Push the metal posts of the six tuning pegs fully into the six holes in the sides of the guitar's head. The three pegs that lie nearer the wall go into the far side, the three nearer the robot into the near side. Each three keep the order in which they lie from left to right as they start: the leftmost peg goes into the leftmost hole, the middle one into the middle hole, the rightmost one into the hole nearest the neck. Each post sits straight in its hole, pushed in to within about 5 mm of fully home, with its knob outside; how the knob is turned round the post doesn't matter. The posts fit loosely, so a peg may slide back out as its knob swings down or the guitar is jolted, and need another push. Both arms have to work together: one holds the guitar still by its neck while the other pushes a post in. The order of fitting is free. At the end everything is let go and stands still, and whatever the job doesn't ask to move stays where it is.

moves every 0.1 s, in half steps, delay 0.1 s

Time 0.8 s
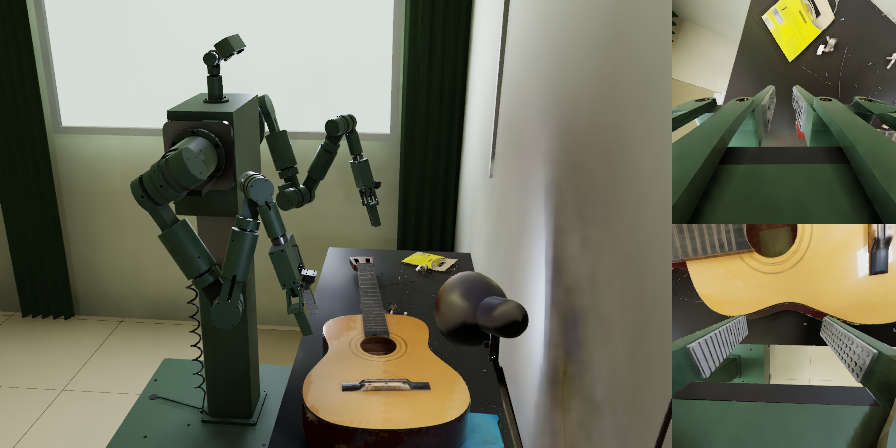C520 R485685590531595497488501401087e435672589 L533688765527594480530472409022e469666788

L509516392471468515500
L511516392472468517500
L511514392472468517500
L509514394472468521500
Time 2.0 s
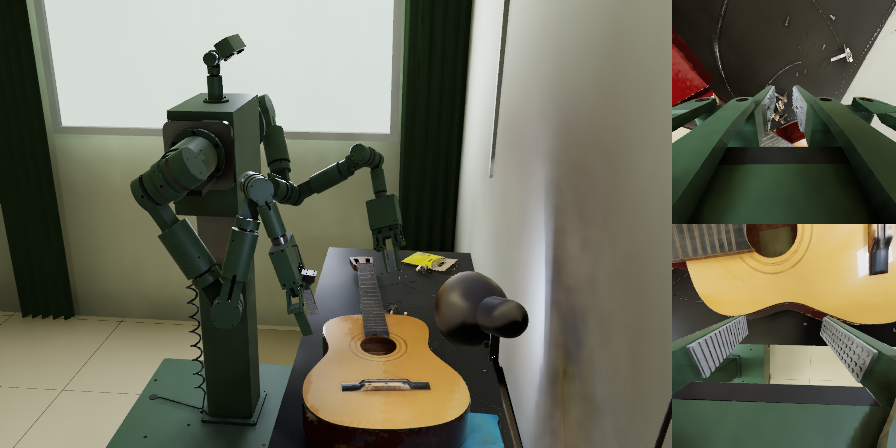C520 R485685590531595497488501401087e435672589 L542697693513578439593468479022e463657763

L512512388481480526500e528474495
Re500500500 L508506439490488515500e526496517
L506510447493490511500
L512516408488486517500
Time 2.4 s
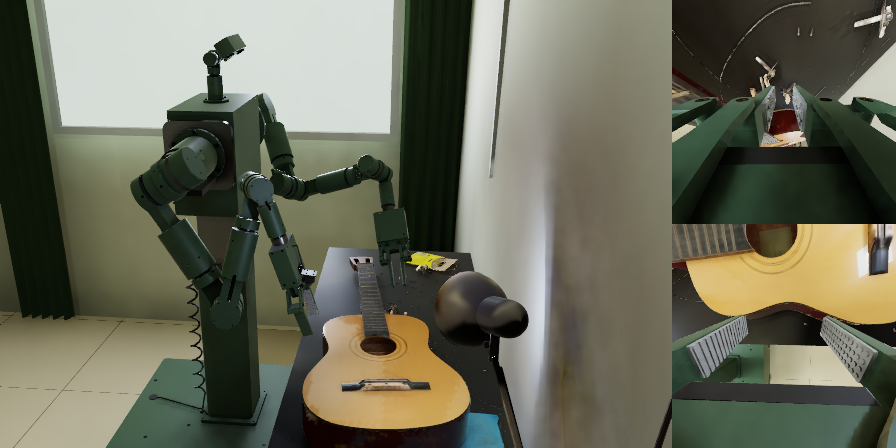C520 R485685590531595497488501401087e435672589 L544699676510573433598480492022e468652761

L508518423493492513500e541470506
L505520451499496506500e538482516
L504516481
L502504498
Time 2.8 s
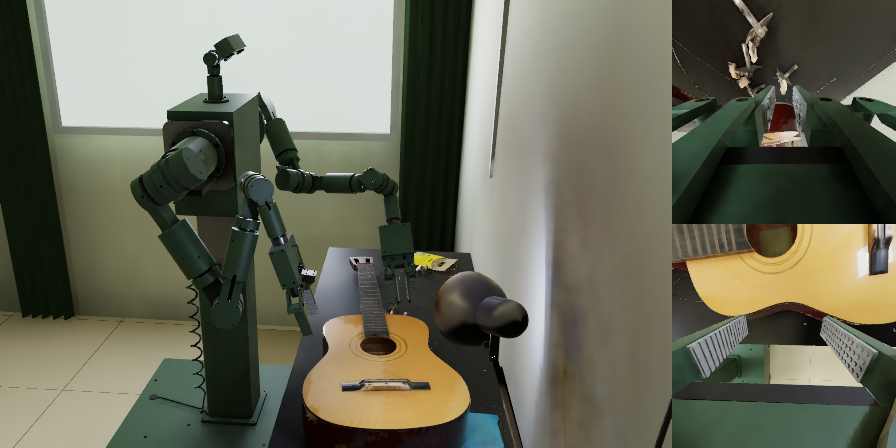C520 R485685590531595497488501401087e435672589 L546703661508571430599487498022e474647761

hold
hold
hold
L500516484
L501534468
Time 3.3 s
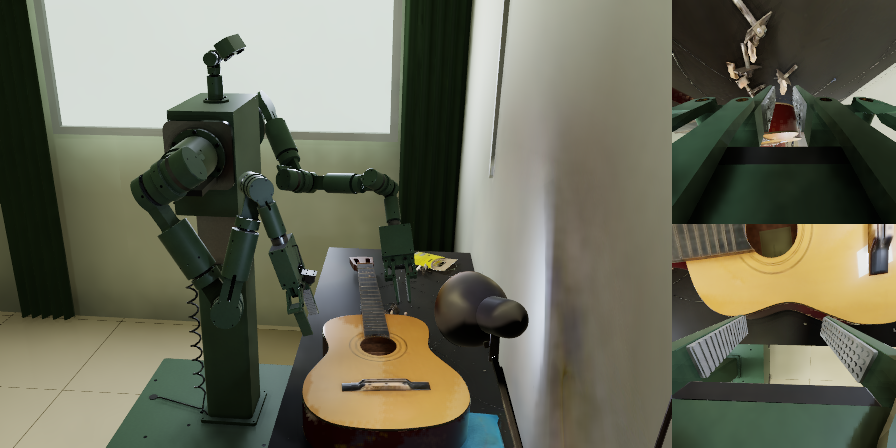C520 R485685590531595497488501401087e435672589 L546705660508571430599487499022e475645761

L501530470
L503524475e531472507
L502512486e523486512
L502504502
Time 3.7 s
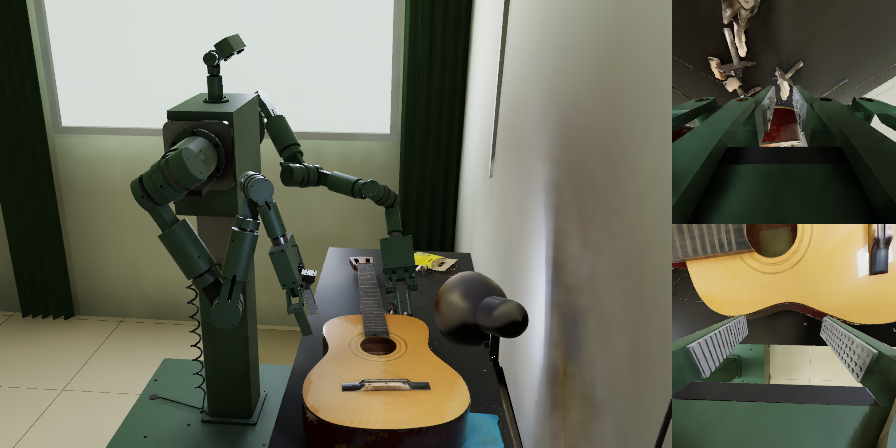C520 R485685590531595497488501401087e435672589 L546710654508571430599487498022e479641761

L500500502500500500477
L500502500500500500477
L500502500500500500488
L500500500500500500494
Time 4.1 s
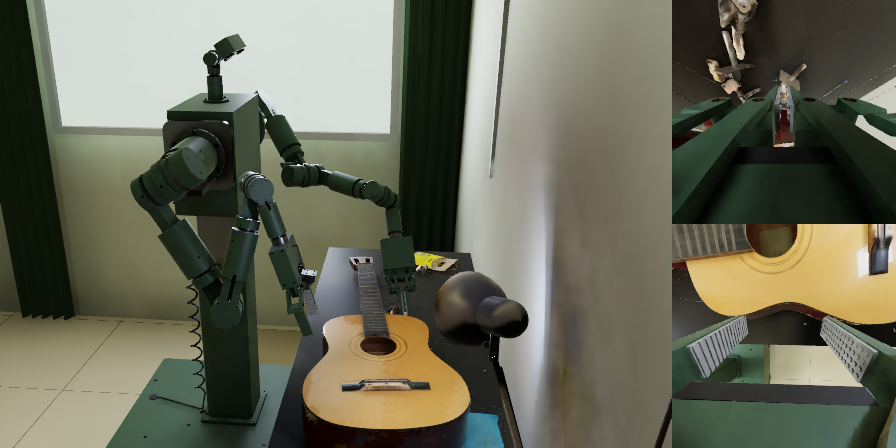C520 R485685590531595497488501401087e436672589 L546710654508571430599487498006e479642762

L500500500500500500494
L500500500500500500494
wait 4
R510498521506506501491 L498482520500502498494
R521498544512514503491 L494464541
R533496567523524506493 L493470549506518477494
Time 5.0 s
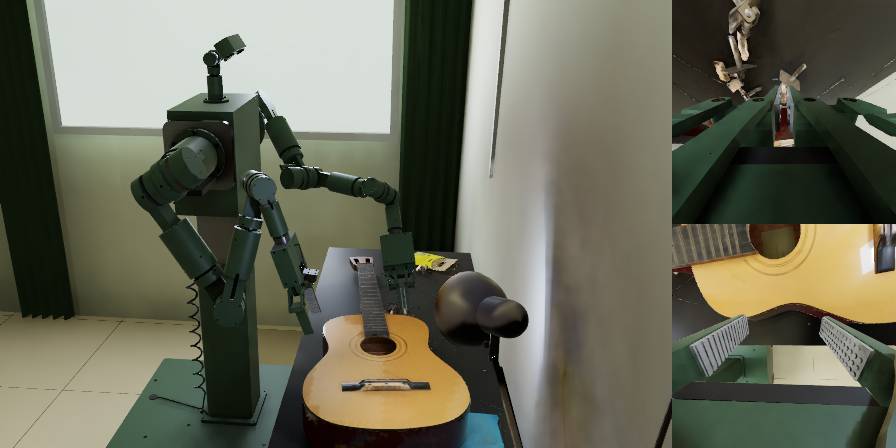C520 R487684595530595500482506402077e439671593 L546706659508571430599486497006e478646765

R541494584531532509500e546484555 L496476553509536455494e494556557
R542492588534536512500e544482556 L494482555512546444494e504552572
R539494584534540514500 L496490561517552438494
R541494584534542518500 L496486553517554436494
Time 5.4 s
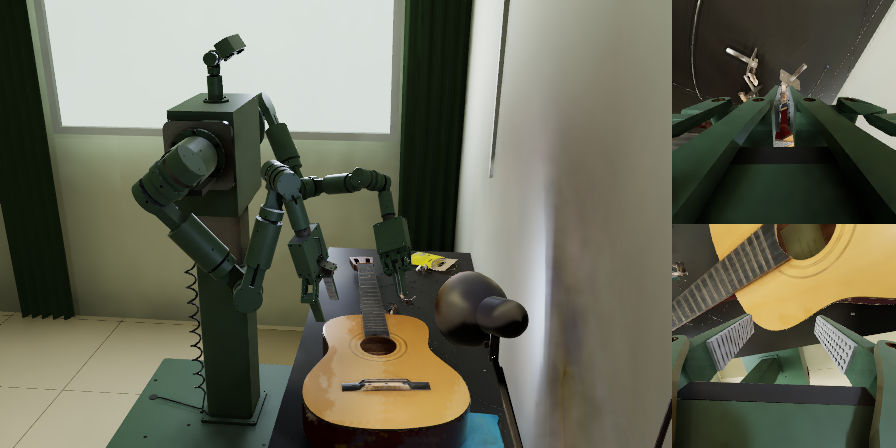C520 R496683613523596517454526415076e448668606 L545701671514573433578450462006e477656777

R539494582537540522500 L495486551519554436494
R539492580535540522500 L495488549521554437494
R537494581533542527500 L495488547523556437494
R537494583531540529500 L497488547527558437494
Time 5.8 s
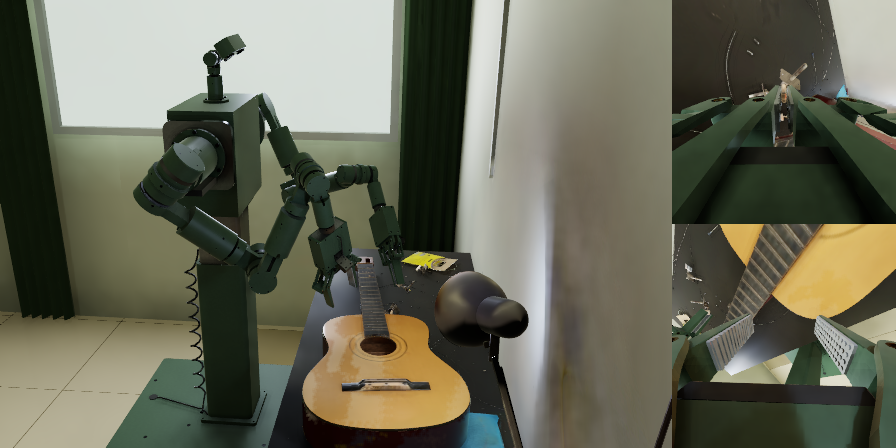C520 R505682631514592536424534444076e454662620 L543697681523574437521433429006e479660791

R537492583529538531500e522474536 L497488547530558438494
R537494583530538533500e519476528 L499490544530556438494e509500547
R537498583528536533500 L499492544530558440494e500504542
R535504587524532536500 L495494545534558442494
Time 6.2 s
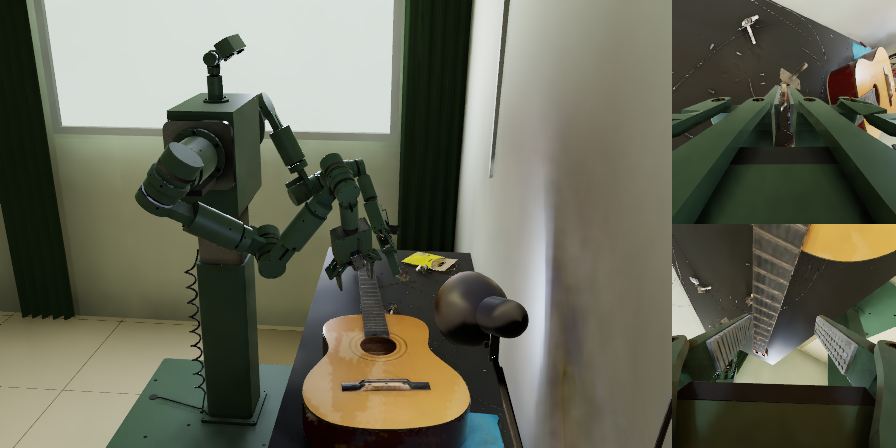C520 R512681647506585551406523473076e458657628 L543695690531575441464452420006e483659802

R534510589522530536500 L497494545536558442494
R530526595517522526500e496496517 L497494545536558444494e504494540
R529538600510516519500e487506513 L499496548538558446494e495504533
R514560589505508512500 L493500547541558447494
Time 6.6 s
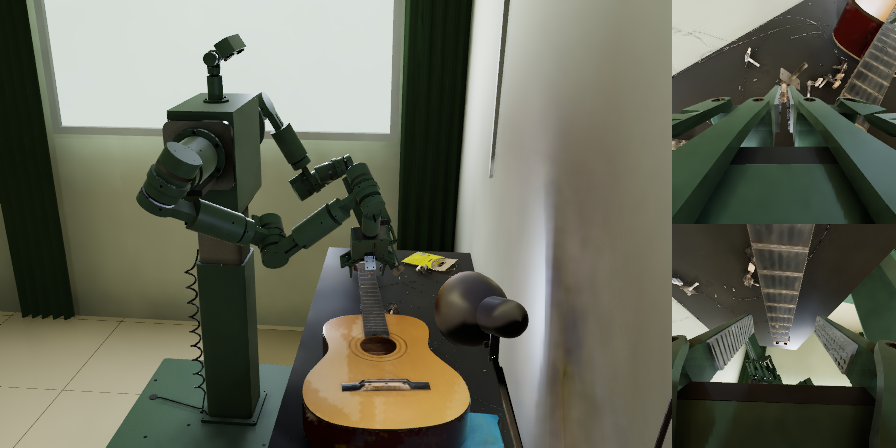C520 R521687671499577564400501497076e458655634 L542694701539575447416507447006e486657814

R503574582 L497498549543556447494
R496562559500498500488 L497498551543556449494e495498533
R494546539498498500488e481518494 L495498551545556451494e472526521
R498524518500500500484e492514483 L492504553545556455494
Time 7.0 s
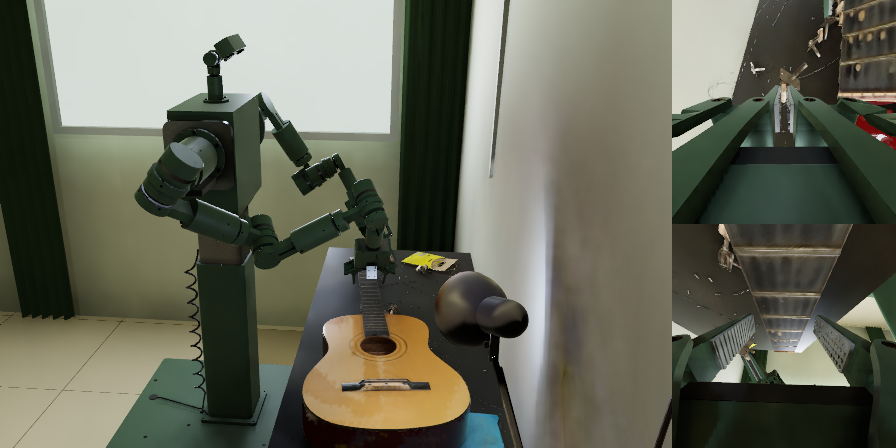C520 R522700685499576564400501497061e453657638 L541693713548574454415553498006e485656822

R496506500 L494502557546554457494
R500500500500500500494 L494504553540546463494e464526524
L491508545533538470494e462528522
R500500500500500500494e504506479 L485522530518520484494
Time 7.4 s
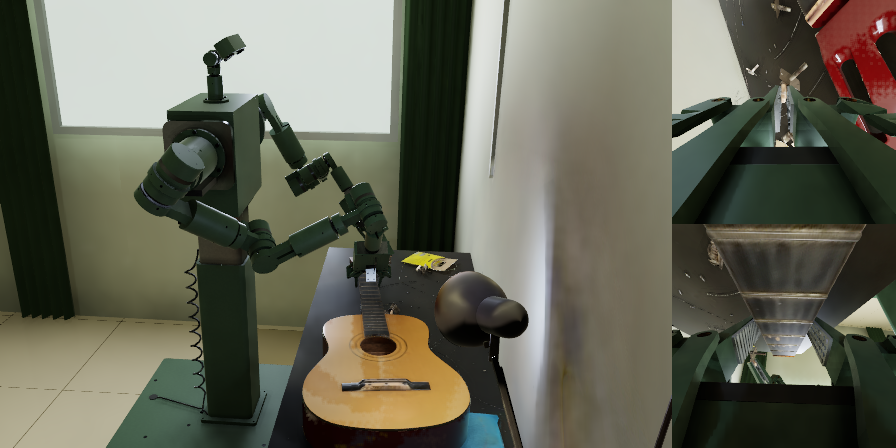C520 R521701685499576564400500497053e452659636 L540694724554573458442568545006e479660827

Re503508475 L481534514508506495494
R500502498498500500493 L488520505e469524495
R500500500500500500494 L496506500e481518492
R500500500500500502494
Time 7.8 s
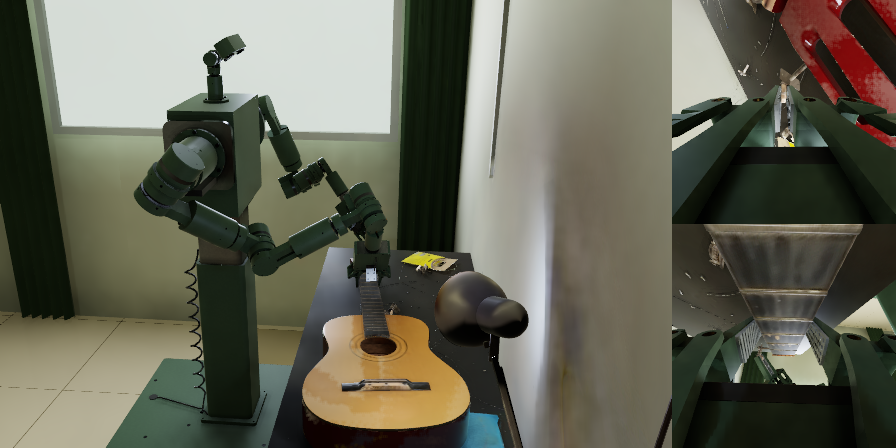C520 R521701685499576564400500497052e453659634 L537698726554573459445568549006e474664829

R498500502500500502504
hold
hold
hold
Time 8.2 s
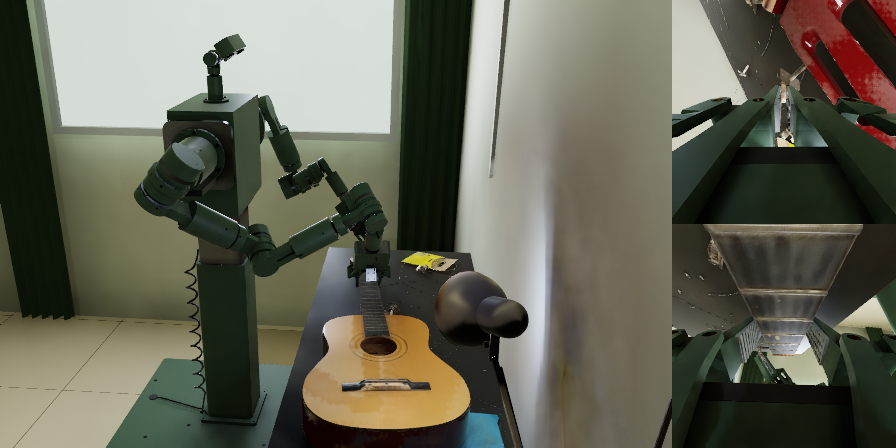C520 R521701685498576564400500497052e453659633 L537698726554573459445568549006e474664828

hold
hold
L502502500496496500494
L504504500492492501494
L502504502496496500494e472522487
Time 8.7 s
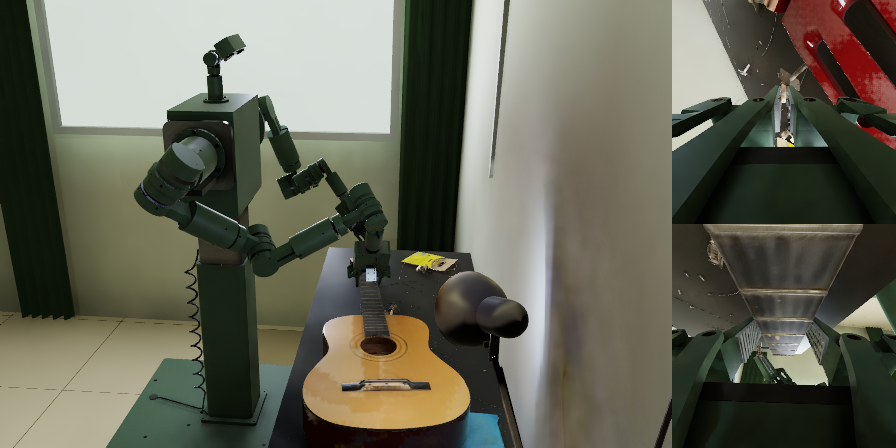C520 R521701685498576564400500497052e453659633 L538698726555572459444569545006e472665828

Le478518486
hold
hold
hold
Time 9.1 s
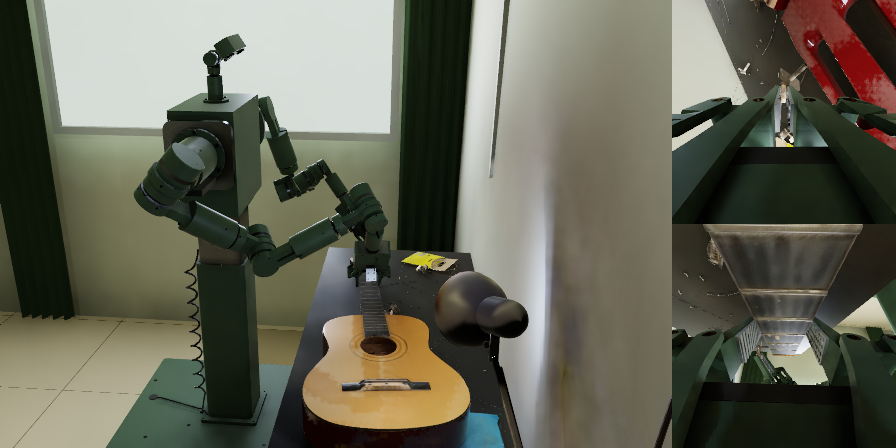C520 R521701685498576564400500497052e453659633 L538699726555572458444569545006e470667827

hold
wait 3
L498500498
L496500498
L492500501e467526473
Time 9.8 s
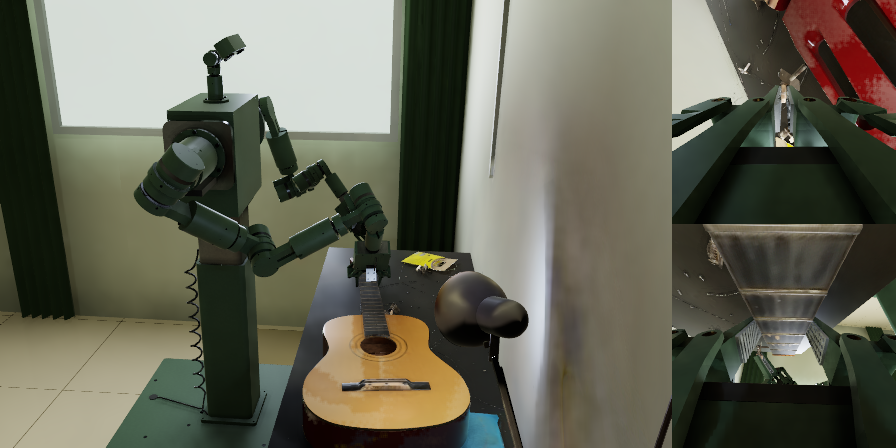C520 R521701685498576565400500497052e453659633 L538699726556572458444569545006e468669826

L490500501e454534465
L488502497
L490500497
L494500499e478514480
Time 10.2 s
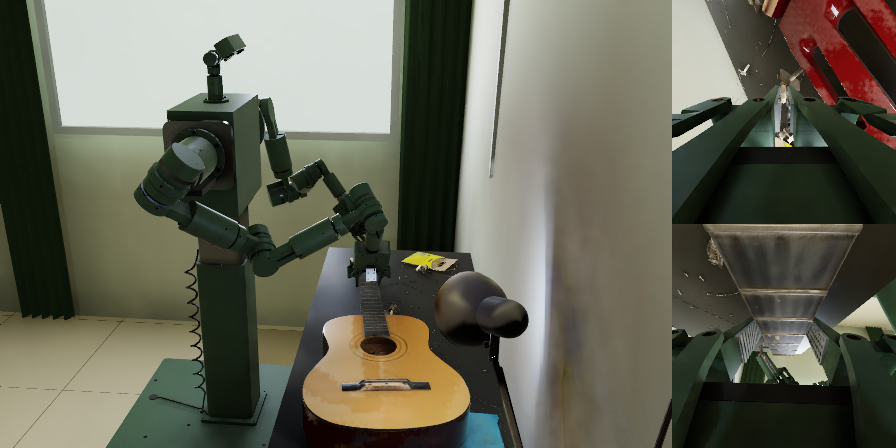C520 R521701685498576565400500497052e453659633 L536698726556572459444569545006e462673822

Le480514480
hold
hold
hold
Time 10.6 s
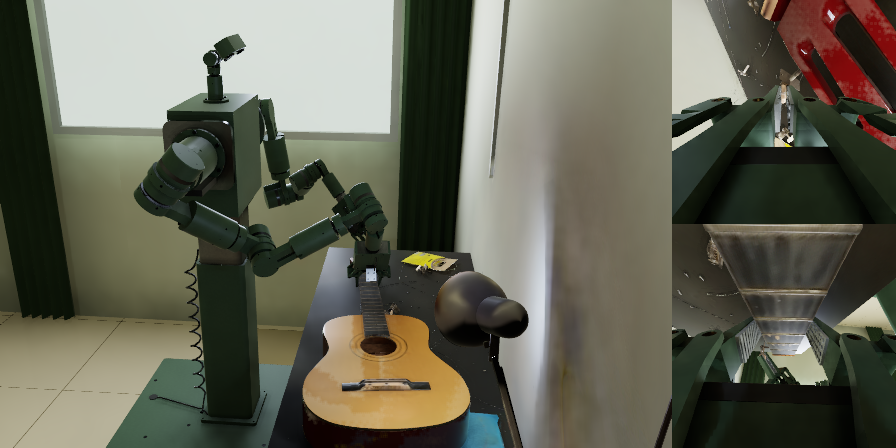C520 R521701685498576565400500497052e453659633 L536699726556572459444569545006e459675820

L490500501
L480502500
L480502500e459522470
L484502500e450524461
L482504498
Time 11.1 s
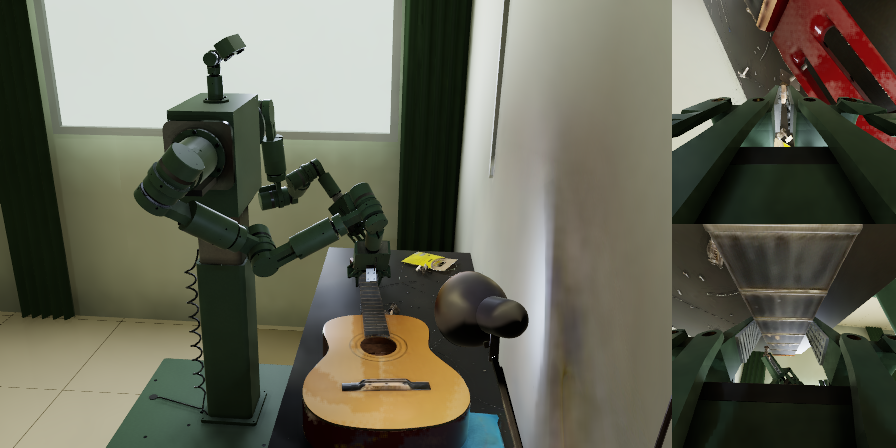C520 R521701685498576565400500497052e453659633 L532699726556572458444569545006e454677818

L484500500
L492500501e480508482
Le484506482
hold
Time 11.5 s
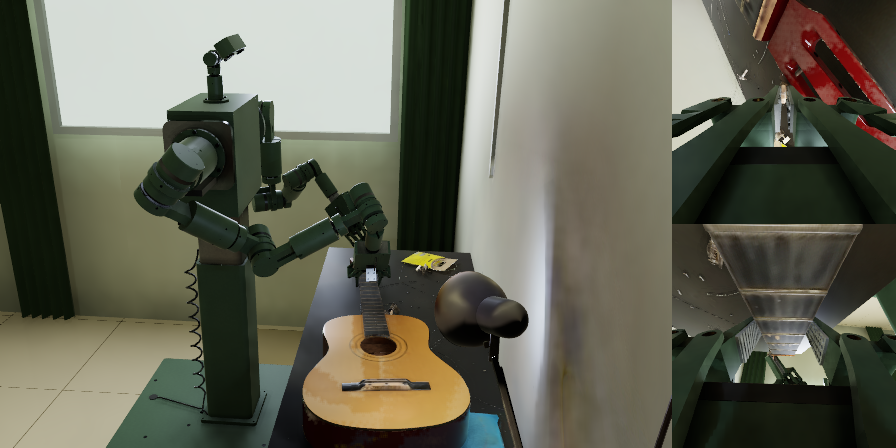C520 R521701685498576565400500497052e453659633 L530699726555572458444569545006e450679815

hold
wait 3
L500500500500500502514
L500500500500500502512
L500500498500500500511
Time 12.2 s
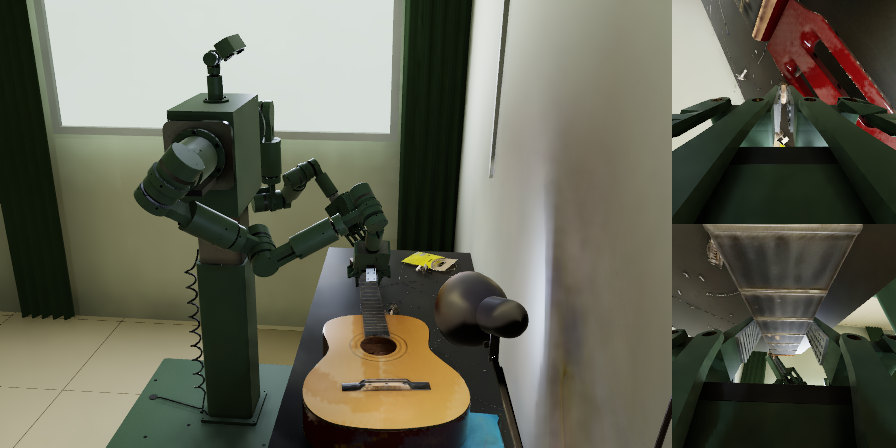C520 R521701685498576564400500497052e453659633 L530699726555572458443569545015e449679814

hold
hold
hold
hold
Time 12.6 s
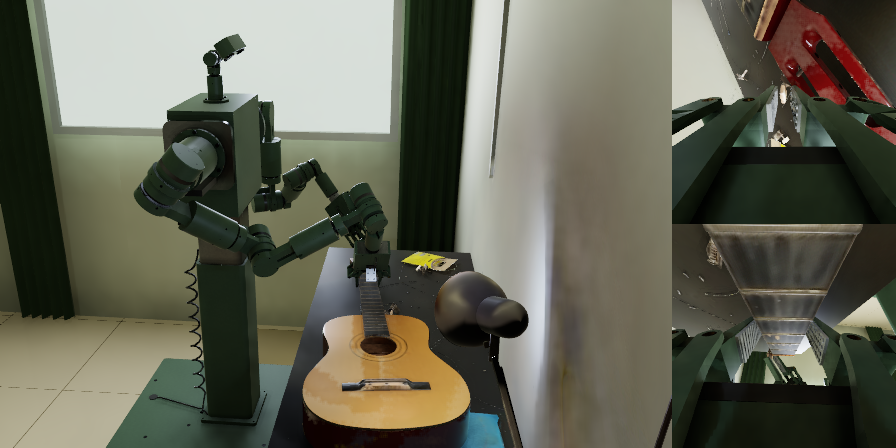C520 R521701685498576564400500497052e453660633 L530699726555572459443569545016e449679814

hold
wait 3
R500500500500500498527 L485480512
R500500500500500498527 L470460523
R500472500500498500521 L467452526498498500508e473510473
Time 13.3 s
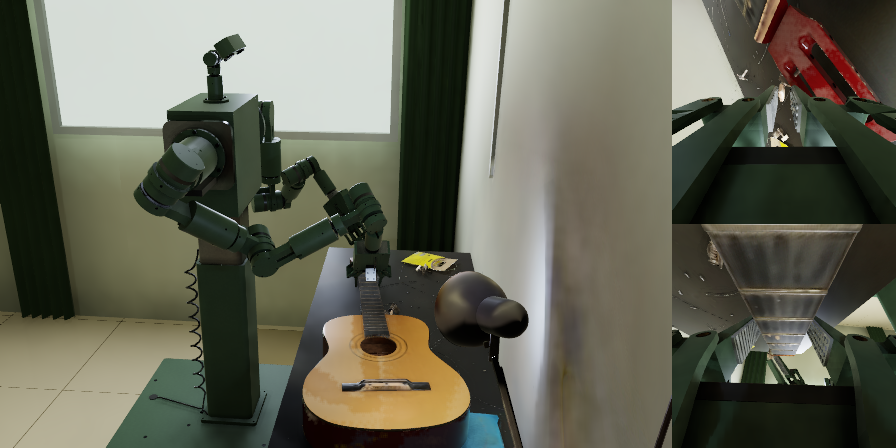C520 R521701685499576564400500498073e454659633 L526694728555573459443569545016e448679812

R502442498500498500505e523486487 L465448528498498500508e467510459
R521438486494508505460e536476482 L478458520482484520506
R535444472489518511460 L495466513468468536500
R549460465482534522460 L503466512463456546500
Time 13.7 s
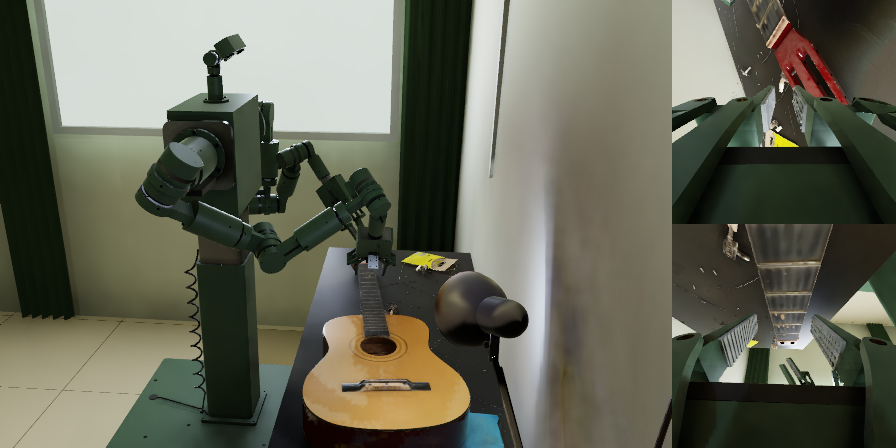C520 R525688682498579562400494504047e460653631 L521686734550575457428564528023e446679800

R558482458475548533469 L505470512460450555500e517474379
R553494454471556533489 L509466505462448554500e527460378
R547502453469560531500e537452486 L507470505464448556500
R535512454471564527500e527464487 L509470505468446558500
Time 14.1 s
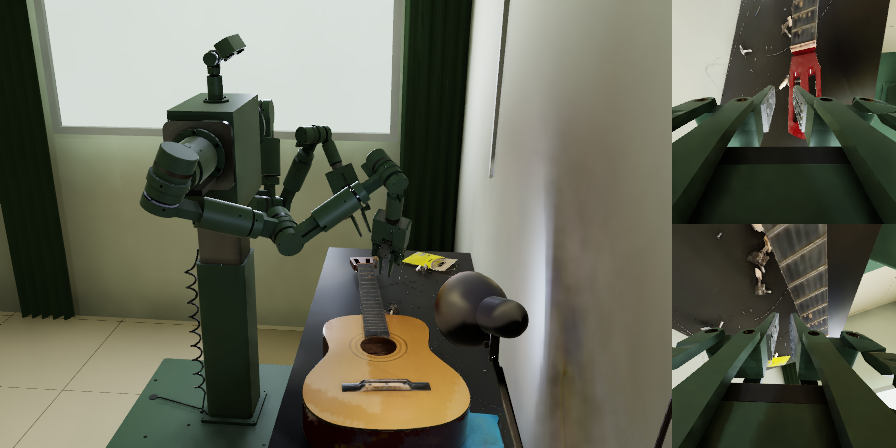C520 R536687672498590544417474549015e470642630 L522680736533580451406526479023e452671779

R527520449468566524500 L507472505472444561500
R515528452470566521500 L507470507476444561500e564442461
R507530453472568517500 L509470507478444561500e565448485
R495538450471566513500 L511472511484444560500
